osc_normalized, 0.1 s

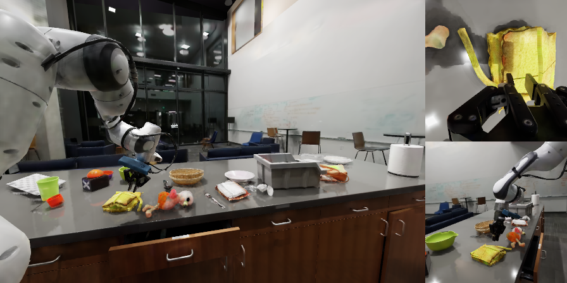R 363 -523 86, 35 15 -93, 86 35 38, 24. Camera -337 -14 416, 44 -89 -12, -90 -44 -1

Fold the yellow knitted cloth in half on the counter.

[-0.002, 0.000, 0.044, 0.000, 0.000, 0.000, -0.01]
